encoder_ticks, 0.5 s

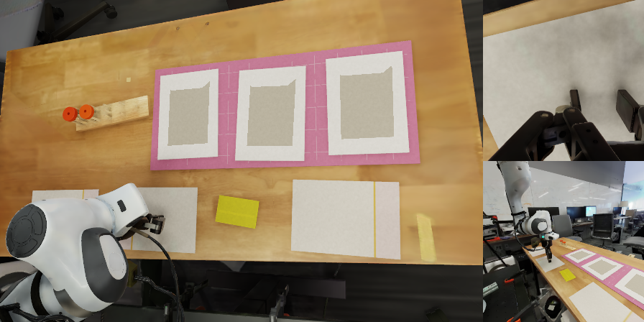R joints 21 21 5 -147 -4 171 41, 401 210 16, 3 5 -100, 21 98 5, 36. Camera 425 -196 706, 15 26 -95, 2 -96 -26
2283,2287,2107,376,2007,3990,2515,36

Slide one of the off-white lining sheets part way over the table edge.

2268,2258,2114,333,2014,3995,2509,36
